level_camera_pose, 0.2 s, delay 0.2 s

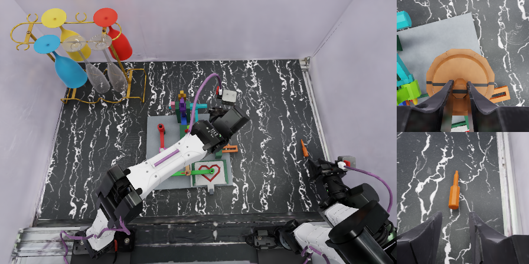R 453 778 194, -8 25 97, 100 -3 9, 34. L 84 707 305, 13 71 69, 98 0 -18, 16. Camera 839, 1 93 37, 100 -1 0
R613694299492525597600497509034 L521677326513571569598500482016

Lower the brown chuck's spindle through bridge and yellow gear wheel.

R613694299492525597600496509034 L521679327513570570598499482011
